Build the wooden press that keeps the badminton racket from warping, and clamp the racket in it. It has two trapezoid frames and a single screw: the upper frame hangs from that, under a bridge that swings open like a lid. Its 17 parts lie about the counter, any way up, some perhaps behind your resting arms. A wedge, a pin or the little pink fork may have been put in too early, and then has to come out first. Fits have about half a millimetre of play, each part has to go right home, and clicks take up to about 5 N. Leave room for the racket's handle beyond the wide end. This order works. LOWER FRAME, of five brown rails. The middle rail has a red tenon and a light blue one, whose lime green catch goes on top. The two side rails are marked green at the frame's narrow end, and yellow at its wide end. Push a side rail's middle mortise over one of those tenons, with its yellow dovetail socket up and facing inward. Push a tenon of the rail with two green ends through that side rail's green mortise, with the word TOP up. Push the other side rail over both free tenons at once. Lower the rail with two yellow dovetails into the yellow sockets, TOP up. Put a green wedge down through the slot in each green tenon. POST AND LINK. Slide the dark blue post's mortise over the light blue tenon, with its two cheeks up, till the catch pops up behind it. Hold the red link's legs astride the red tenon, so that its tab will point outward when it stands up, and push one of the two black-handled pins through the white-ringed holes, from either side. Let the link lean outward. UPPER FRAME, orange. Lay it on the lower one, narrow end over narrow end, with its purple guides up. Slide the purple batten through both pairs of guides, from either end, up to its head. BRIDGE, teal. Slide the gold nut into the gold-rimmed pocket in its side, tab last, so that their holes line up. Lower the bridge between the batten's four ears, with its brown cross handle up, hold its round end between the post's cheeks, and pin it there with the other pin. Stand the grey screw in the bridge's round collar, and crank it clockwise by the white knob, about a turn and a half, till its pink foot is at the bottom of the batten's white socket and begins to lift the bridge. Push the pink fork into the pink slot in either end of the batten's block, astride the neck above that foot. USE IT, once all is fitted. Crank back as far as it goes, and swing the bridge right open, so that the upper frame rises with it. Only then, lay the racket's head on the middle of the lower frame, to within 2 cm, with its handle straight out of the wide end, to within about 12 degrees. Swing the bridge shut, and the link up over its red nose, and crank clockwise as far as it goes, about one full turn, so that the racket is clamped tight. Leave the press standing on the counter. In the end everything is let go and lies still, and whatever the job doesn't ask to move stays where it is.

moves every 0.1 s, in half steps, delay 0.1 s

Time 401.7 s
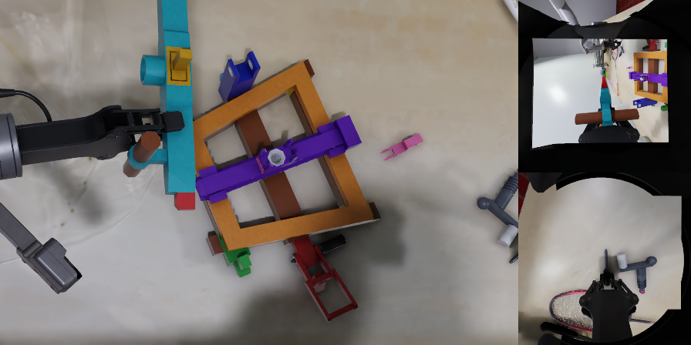C574 R648711280495600496435500576015e675606218 L506641295595518525482598499022e419608205

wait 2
R494470505
R489442507
R486434516504500502490
R467456528507502505490 L504508502493496507490
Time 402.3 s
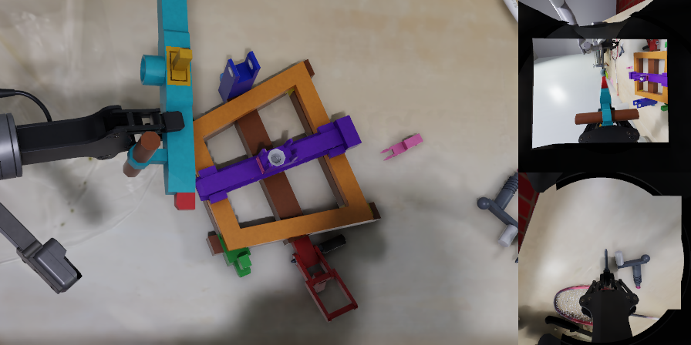C574 R647704280495600495435500576015e675605217 L506641295595518525482598499022e419608205

R448474538509504509490 L508518503485490514490
R440480541509502509490 L512516501486490516490
R440482539509502507490 L514514499486490516490
R436484541509504507490 L514514500486490516490
